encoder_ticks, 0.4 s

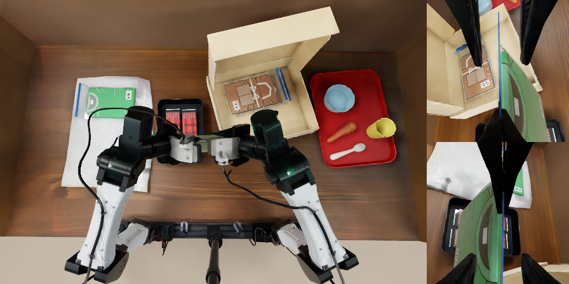R joints 25 84 96 -58 -34 -63, 291 -7 359, 26 76 -59, 91 1 42, 36. L joints -15 83 96 -66 40 73, 293 53 358, 28 -75 -60, -91 1 -42, 1. Camera 154 0 1056, 18 0 -98, 1 -100 0
2333,3007,3144,1388,1663,1329,36,1881,2988,3145,1295,2499,2880,1

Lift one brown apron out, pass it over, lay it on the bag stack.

2205,2980,3157,1316,1608,1290,36,2037,2981,3134,1264,2574,2932,0
